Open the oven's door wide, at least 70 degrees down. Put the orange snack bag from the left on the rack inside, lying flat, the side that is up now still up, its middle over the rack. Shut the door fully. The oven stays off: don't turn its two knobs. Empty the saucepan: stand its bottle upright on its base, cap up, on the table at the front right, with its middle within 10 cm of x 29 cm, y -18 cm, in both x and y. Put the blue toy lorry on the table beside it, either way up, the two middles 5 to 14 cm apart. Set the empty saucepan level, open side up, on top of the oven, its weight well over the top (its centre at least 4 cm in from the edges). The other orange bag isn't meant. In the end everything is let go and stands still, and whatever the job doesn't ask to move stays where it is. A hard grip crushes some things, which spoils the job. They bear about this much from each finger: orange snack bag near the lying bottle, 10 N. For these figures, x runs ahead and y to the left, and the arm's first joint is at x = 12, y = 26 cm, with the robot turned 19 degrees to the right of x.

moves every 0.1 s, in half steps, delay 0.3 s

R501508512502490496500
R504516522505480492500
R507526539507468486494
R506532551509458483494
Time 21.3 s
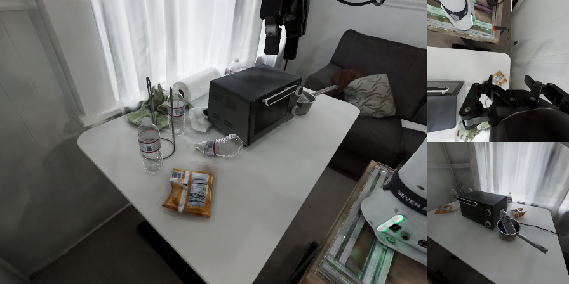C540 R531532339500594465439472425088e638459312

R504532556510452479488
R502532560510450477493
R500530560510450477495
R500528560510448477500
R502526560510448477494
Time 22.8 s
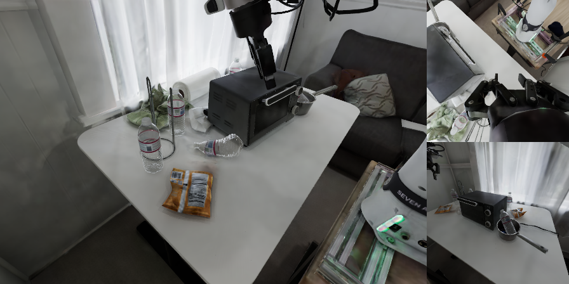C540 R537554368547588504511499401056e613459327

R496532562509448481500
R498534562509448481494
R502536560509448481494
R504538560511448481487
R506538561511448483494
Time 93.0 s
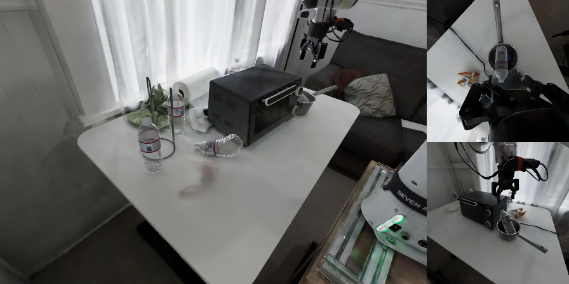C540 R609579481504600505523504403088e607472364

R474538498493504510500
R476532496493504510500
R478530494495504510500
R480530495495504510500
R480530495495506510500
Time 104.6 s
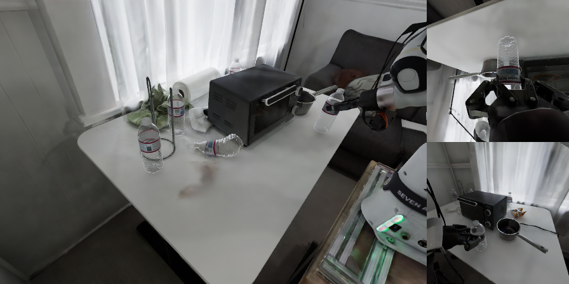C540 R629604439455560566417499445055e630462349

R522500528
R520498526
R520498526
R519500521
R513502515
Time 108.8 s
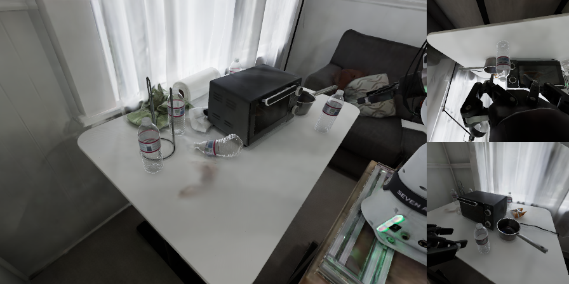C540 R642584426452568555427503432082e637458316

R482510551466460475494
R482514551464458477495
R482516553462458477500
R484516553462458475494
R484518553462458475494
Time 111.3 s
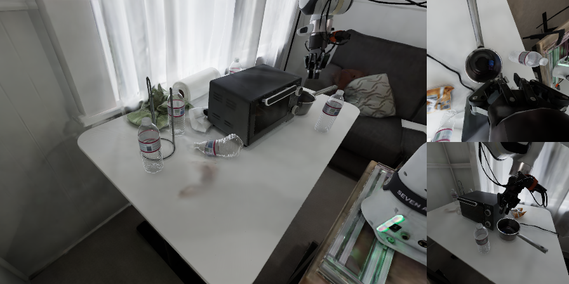C540 R617591475507593465521464409036e615487384

R503558516488502497500
R505554512488504497500
R505550508488504499500
R506546506488506499500
R506544504488506499500
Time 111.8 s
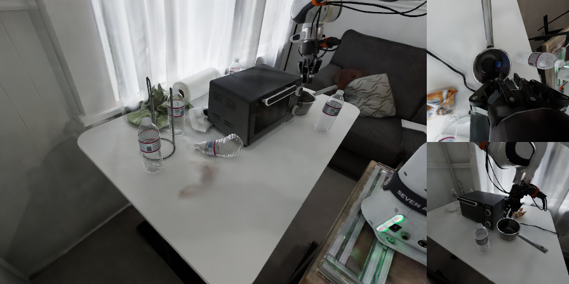C540 R615597480509593465523464410036e614495390

R506544502488506499500
R506544500488506499500
R504544498488508499500
R506540496488508499500
R507536492488508499500
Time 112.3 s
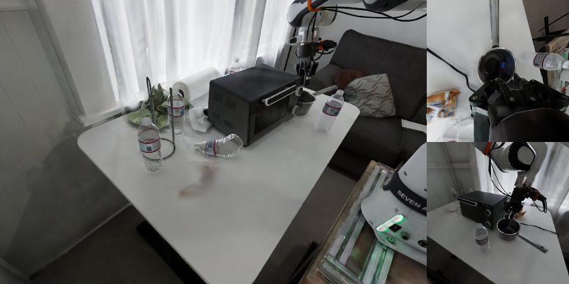C540 R614601483510593465523463410036e613499393

R509532491488508501500
R509528487490508501500
R509528487490508501500
R509526485490508501500
R507526484490508499500
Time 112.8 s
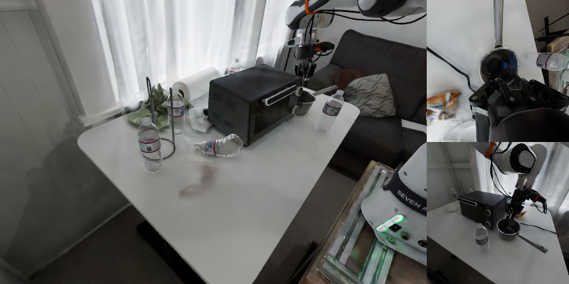C540 R614603484510593465523463410036e613502395

R507524488490506499500
R504518494494504500500
R502510498
hold
R498496500
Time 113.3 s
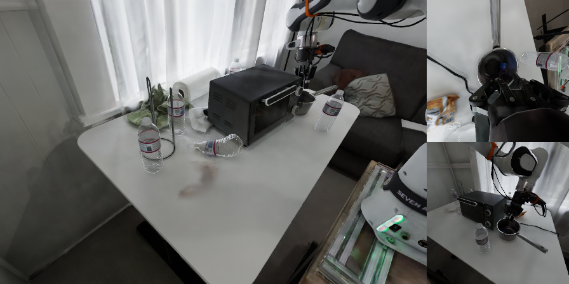C540 R615606483509591461521459411036e614504396

R498494500
R498496500
R500498498
hold
hold
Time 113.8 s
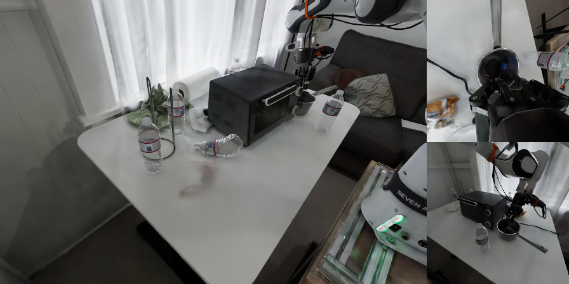C540 R615606483509591460520459411036e614506397

R500498496
R500498496
hold
R503524486
R504548476
R506570468
R506580466
R504560474
R504554476
R501546480
R501536486
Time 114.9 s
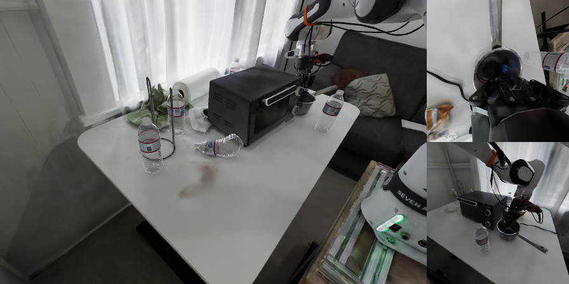C540 R616616478509591459520458412036e614506397

R501534486
R501532488
R501530488
R501524490
R501522492
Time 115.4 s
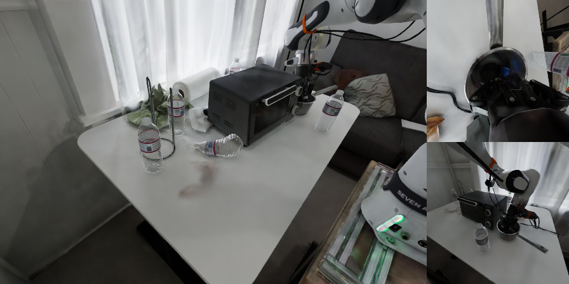C540 R616623475509591459519458412036e614506397

R500520494
R500522494
R500522494
R500522494
R500516498
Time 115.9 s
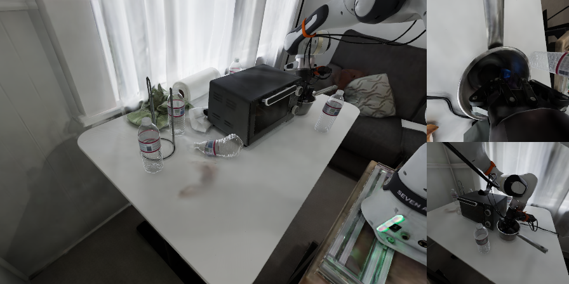C540 R617626473509591459519458411036e614506397

R500512498
R500510498
R500510498
R500508498
R500508498
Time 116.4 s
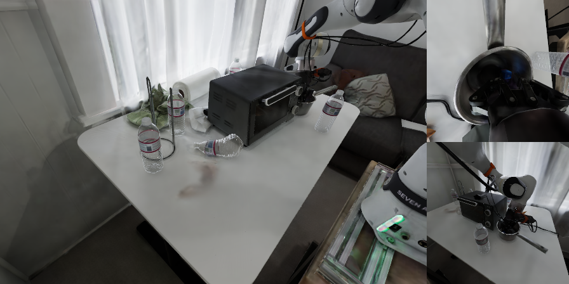C540 R617628473509591459519458411036e614506396

R500506498
hold
hold
R502496498
R504494498
R504494498
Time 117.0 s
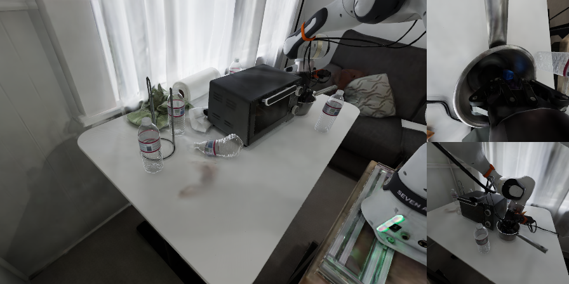C540 R617629473509591460520459411036e614506396

R504494500
R502496500
hold
hold
hold
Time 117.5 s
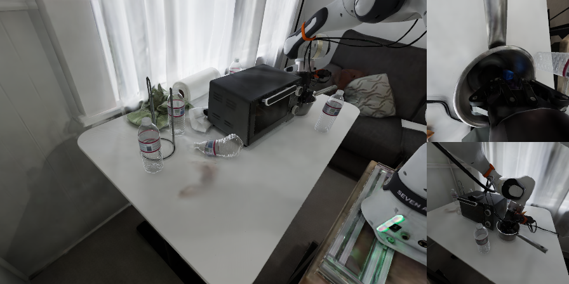C540 R617629473509591460520459411036e613505396

hold
R500500500498500500464
R500500500498500500464
R500500500498500500467
R500500500498500500474
R500500500498500500475
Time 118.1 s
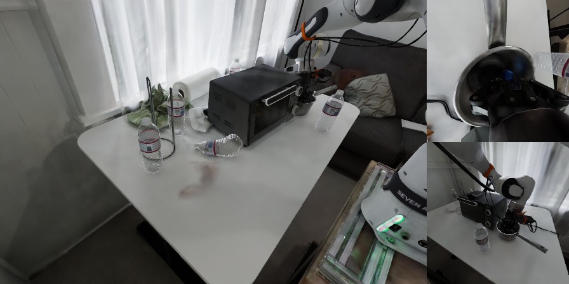C540 R617629473509591460520459411026e613505396

R500500502500500500475
hold
hold
hold
hold
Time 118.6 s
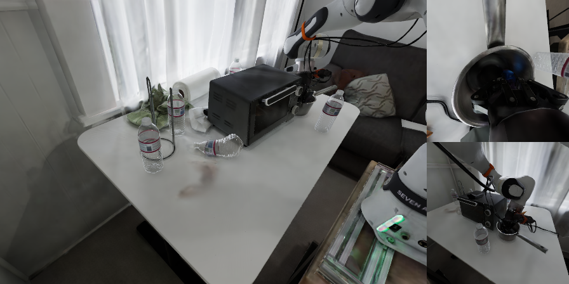C540 R617629472509591460520459411026e613505396

R497480512
R496460522
R494434528
R494416530
R496390532
R496370534
R523388514
R551412492
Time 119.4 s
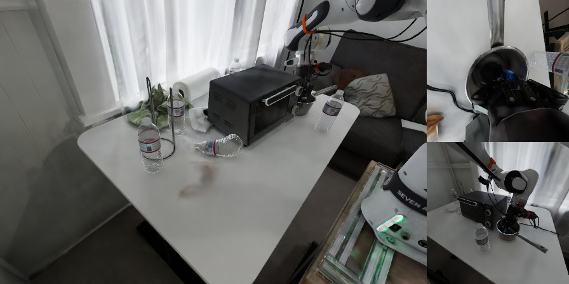C540 R616618477509591460521459411026e614503395

R568442475
R584470454
R589488440
R593496431
R570500445
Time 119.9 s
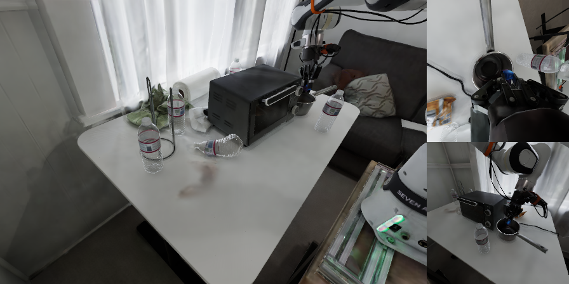C540 R621601478508592461520460411026e616497392

R570498445
R572498443502496496490
R583498440502496496490
R566498451504496496490
R570504449504496496490
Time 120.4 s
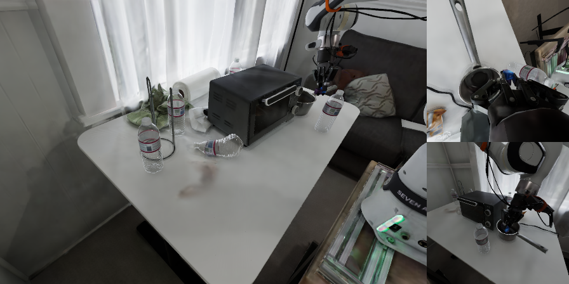C540 R634601470507591458520458411026e620491388

R572510447504496496490
R572514445504496496490
R562538452504496496490
R549562461504496496490
R530584474504496496490
